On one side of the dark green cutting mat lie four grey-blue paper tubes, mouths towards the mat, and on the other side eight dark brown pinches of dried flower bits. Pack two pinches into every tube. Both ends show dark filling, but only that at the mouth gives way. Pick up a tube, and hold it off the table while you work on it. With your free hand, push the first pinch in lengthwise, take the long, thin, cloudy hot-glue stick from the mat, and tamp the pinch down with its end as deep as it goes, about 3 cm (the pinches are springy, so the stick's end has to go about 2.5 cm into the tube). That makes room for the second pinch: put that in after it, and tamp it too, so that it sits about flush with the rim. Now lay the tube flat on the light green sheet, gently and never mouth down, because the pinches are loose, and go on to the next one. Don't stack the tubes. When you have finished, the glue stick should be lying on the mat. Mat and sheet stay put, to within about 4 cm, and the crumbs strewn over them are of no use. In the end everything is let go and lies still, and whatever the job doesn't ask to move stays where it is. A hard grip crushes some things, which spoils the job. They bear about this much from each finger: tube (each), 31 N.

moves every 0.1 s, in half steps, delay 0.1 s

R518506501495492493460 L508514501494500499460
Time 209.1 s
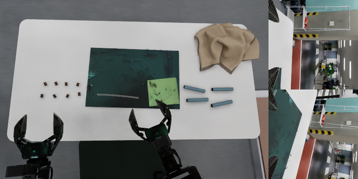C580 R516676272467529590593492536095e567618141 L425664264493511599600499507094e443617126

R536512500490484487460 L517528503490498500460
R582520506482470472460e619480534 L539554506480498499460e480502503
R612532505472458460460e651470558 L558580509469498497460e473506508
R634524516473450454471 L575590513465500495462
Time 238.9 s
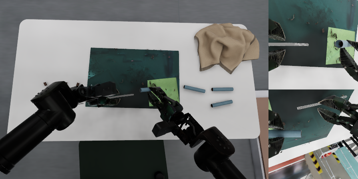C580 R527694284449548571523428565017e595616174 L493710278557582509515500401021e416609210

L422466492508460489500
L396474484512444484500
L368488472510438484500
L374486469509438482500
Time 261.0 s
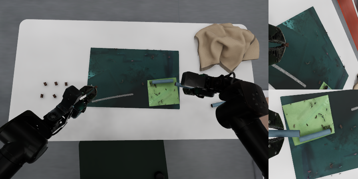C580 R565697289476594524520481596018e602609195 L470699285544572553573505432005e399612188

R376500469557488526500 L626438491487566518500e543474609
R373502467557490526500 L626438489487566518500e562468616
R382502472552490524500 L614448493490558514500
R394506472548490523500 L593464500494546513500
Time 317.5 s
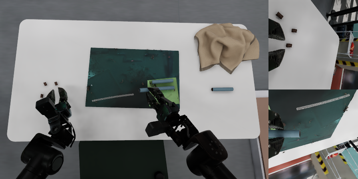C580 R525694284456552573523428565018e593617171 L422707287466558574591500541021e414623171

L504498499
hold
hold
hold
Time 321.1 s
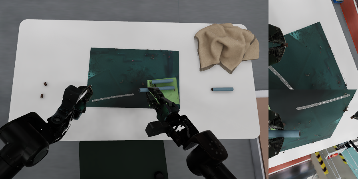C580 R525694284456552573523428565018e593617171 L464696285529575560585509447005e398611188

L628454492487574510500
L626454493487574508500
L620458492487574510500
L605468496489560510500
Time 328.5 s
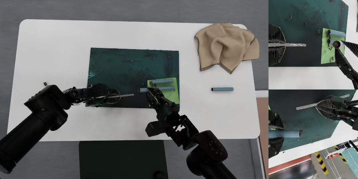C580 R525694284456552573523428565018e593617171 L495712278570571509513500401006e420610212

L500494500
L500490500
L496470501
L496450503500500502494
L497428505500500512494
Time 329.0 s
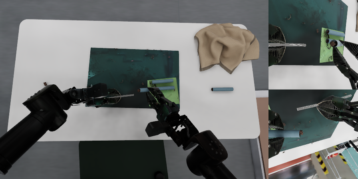C580 R525694284456552573523428565018e593617171 L494708278568573509514499401006e416608213

L503412504497500521494
L513396504499502531494
L515392506498504539494
L524400509499504533494
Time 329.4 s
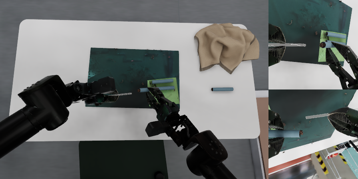C580 R525694284456552573523428565018e593617171 L492694277551586507516498401006e409600217

L528414510500504528494
L521452505499502518494
L523474507501502506494
L504496499
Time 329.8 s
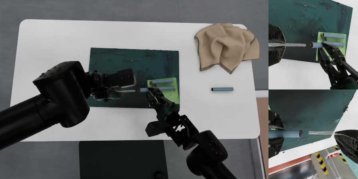C580 R525694284456552573523428565018e593617171 L496680279535594506514501401006e415593226

L504498499
hold
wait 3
L508502501
L516508500
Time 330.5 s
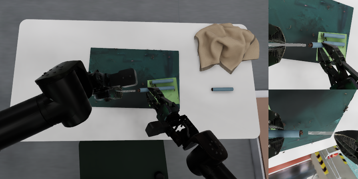C580 R525694284456552573523428565018e593617171 L497680279535594506515500401006e417593227

L522510499
L524514500
L525512502
L523512503
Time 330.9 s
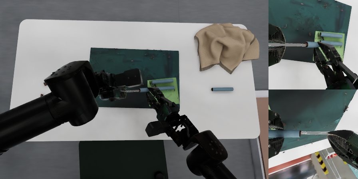C580 R525694284456552573523428565018e593617171 L502682279535593505514500401006e421594228

L516510502
L512508502
L506504501
hold
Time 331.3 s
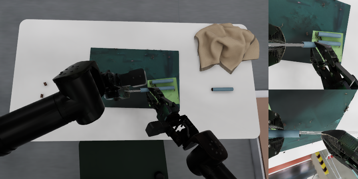C580 R526694284457552573523428565018e593617171 L504684279535594505515500401006e423595228

hold
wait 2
L490494498
L477488495
L467486495
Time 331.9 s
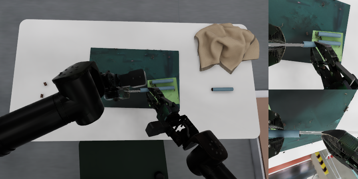C580 R525694284456552573523428565018e593617172 L503683279535593506514501401006e422594228

R504502501 L461484496
R510506500491500495500 L469494499500500498494
R516508498484500490500 L480504501499500494494
R530506499475498482500 L484540500501498480494
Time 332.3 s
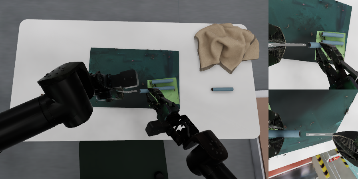C580 R526695283458558569521432570018e594617173 L498681278537593505513500401006e415595224

R540512496464494473500 L482570501505498467494
R544508499461492470500 L467600495502496461494
R542508500459492470500 L475608494502496457494
R543508502457494470500 L473600494500496472494
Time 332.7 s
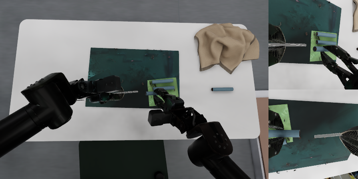C580 R535700280469582548506451587018e596616180 L498694279561579509512502401006e411602216

R543508503457494468500 L479584493499496482494
R539512506464494473500 L496552501500498490494
R530514510472494478500 L488546500
R521522507484498486500 L496526503
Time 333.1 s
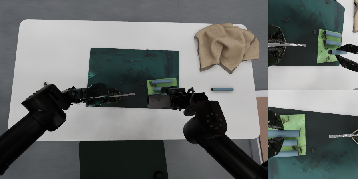C580 R545704278488598516494483598018e593615196 L495709279570571510514501401006e418610212

R507526507493500493500 L498520500
R504532499 L496510499
R500530500 L496504499
R502522500 L496502501
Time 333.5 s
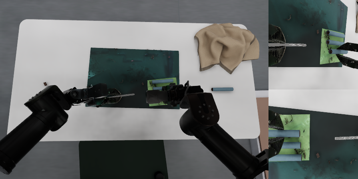C580 R545708279491599514493486599018e590615201 L496711278570571510514500401006e421611212

R500516498 L494502501
R500508498
hold
hold
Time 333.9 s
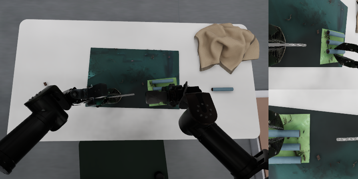C580 R546711279491599513493486599018e589616201 L495712278570571510514500401006e421611212

hold
R500500500500500500514 L498500500500500500516
L498500500500500500516
L498498500500500500513
R500500500500500500495 L498498502500500500506
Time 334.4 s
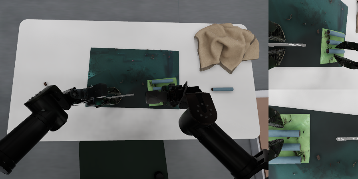C580 R546711279491599513493486599029e589616201 L495712278570571510514500401019e420611212

R500492498500500500492 L500490502
R500486498500500500493 L502484502
R506472497 L484470500502492498500
R512460496 L467460499502484498500
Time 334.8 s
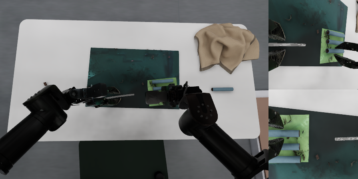C580 R545709278490599513493486599022e590615201 L494710278569571511515500401021e417610210

R541462502498500498500 L424470491502466498500
R570472505497502496500 L399476487505452493500
R607482514497504492500 L373488477503446493500
R623492513495504491500 L373490475503444493500
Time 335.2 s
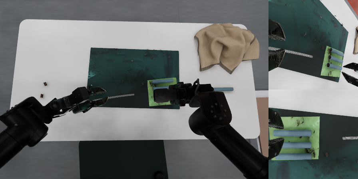C580 R554703279492599511493488599022e597611200 L477704279565569533543503410021e399607199

R638496515494506489500 L373490475503444495500
R632494516495506491500 L370490473503444493500
R632494518495506491500 L371496475505444493500e465486414
R637494519494506489500 L369504476505444495500e480492420
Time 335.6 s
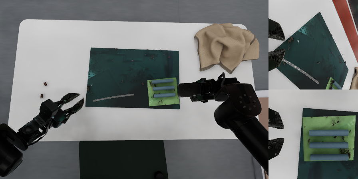C580 R583702281499600506495494600022e605604201 L445700277545563563580504440021e386602179

R639498519494506489500 L371516475503442493500
R636502517495506491500 L367524476503442493500
R628504519497506490500 L371528475503444495500
R620506516495506491500 L375530477503446495500
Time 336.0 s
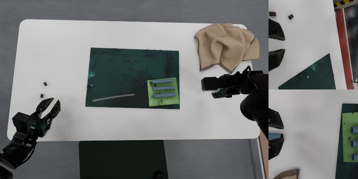C580 R607703284505600502497498600022e607600205 L421703274520559578596502474021e384602169

R587504511497506494500 L414522483501462496500
R556500512499504496500 L443516486500476498500
R523500507 L475504498502488498500
R507500505 L495504497e509508491
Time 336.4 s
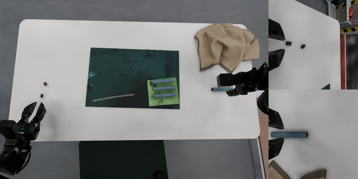C580 R623704286509600500500500600022e605598210 L404706271501558582600501498021e386604164

hold
hold
hold
L504502501
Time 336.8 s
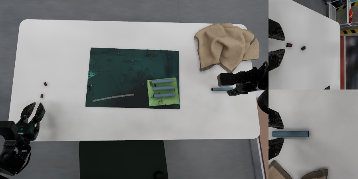C580 R623704286509600500500500600022e605598211 L403706271501557582600500499021e386604163

L504502499
hold
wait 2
R494512501500500500508 L500506512500504500500
R490524500500500500508 L500512524500508500500
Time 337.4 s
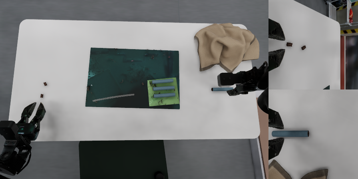C580 R623705286509600500500500600023e604598212 L404707271502558582600500497021e387605165

R484536500498498500507 L495518535500508500500
R486540500 L496526539500510500500
R488528502 L496522527
R494518499 L494516515
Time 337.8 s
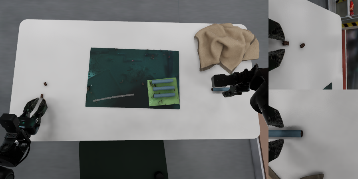C580 R620712286509600500499501600029e600600215 L404712278507558581600499491021e390609168

R498508500 L499508506
hold
hold
hold
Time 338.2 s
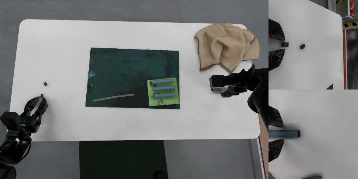C580 R620713286509600500499500600029e598601216 L404713278507558581600500491021e392610170

hold
R500500500500500500481 L500498500500500502484
R500500500500500500481 L500498500500500502484
R500500500500500500486 L500498500500500500488
R500500500500500500493
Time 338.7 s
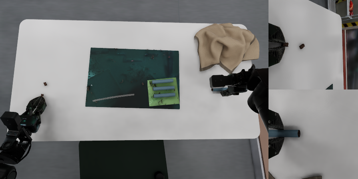C580 R620713286509600500499500600018e598601216 L404713279507558581600500491006e392610170

R500494500500500500493 L496494499
R500488500500500500494 L498488498
R496474499500502500504 L508476501500502500500
R492462499500502500490 L518466501498506502506
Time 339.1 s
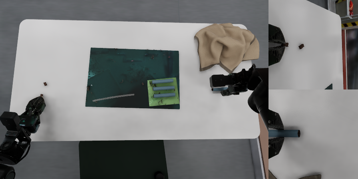C580 R619711286509600500499500600018e600601215 L404711278507558581600500491005e390608169

R467454499 L549462503497518505500
R449450496500500500504 L579464502493530505500
R422458496507498505500 L612464505491540507500
R408464496513498508500 L629460509492546511500
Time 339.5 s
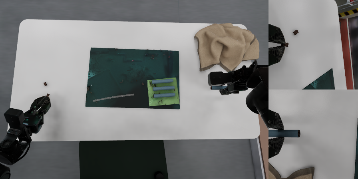C580 R609700287508600502500498600018e606600207 L419704278520563575596504471005e385603172

R395478490520500511500 L633460510491548509500
R385488491529502516500 L629460512491548509500
R382496486531502519500 L625460513492546511500
R384500483531500519500 L632458514491546509500e525514555
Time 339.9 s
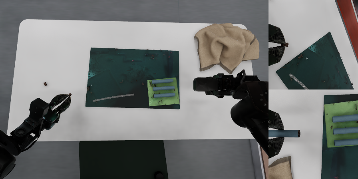C580 R587696287499597523503477597018e608603196 L445698277538572558579507439005e385601181

R378500484531502519500 L636458514491548507500e536520563
R376500483532502521500 L636456517493546507500
R374500483534502521500 L634456518493546509500
R380500484533504519500 L634458514491546509500
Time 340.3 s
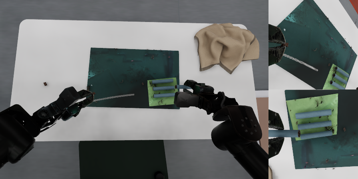C580 R562695287486587548509453588018e604609184 L472692278549579536553505415005e394603196

R374500483532502521500 L632460514491548509500
R374502481532502521500 L632462514492548511500
R382502484529502520500 L612470515496538511500
R390504483527502518500 L597478515497530507500
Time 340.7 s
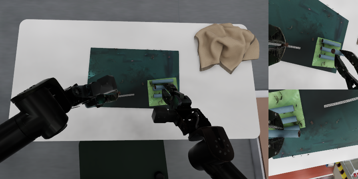C580 R540694286477571567517436575018e596616175 L496686278552584515526501403005e407602213

R425504487518502513500 L564498510497518505500
R449508486509500509500 L548504511500508502500
R481504497 L525510506e531510505
R493504495 L519506503e520510501
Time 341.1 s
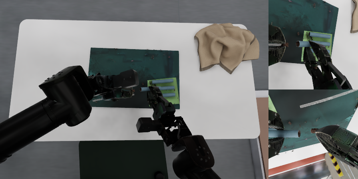C580 R526694284472559575523428565018e588620170 L509685280551586507514500401005e419600222

L508502501
L504500501
hold
hold
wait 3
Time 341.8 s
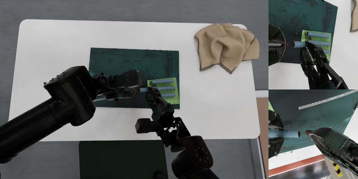C580 R526694284472560575523428565018e587621170 L510686280551586507514500401005e421601222

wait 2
L508504501
L518508501
L522510501
L522510501
